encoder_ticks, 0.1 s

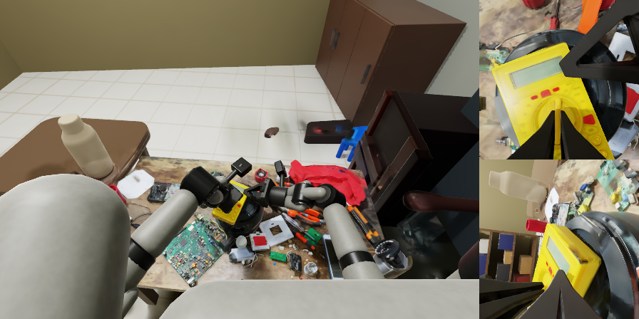R joints 11 1 -5 -96 42 59 -22, 505 42 146, 41 85 -35, 14 -43 -89, 0. L joints 1 33 -28 -123 -2 65 -22, 478 87 153, 40 -30 -87, -70 -71 -8, 5. Torso joints 520. Base. Camera 66 59 746, 69 1 -72, 0 -100 -1
2175,2058,1992,961,2521,2715,1803,0,2065,2421,1727,647,2020,2789,1793,5,520,0,0,2048

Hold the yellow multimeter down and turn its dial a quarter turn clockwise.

2177,2054,1995,959,2523,2723,1816,0,2013,2472,1690,673,2018,2725,1722,0,520,0,0,2048
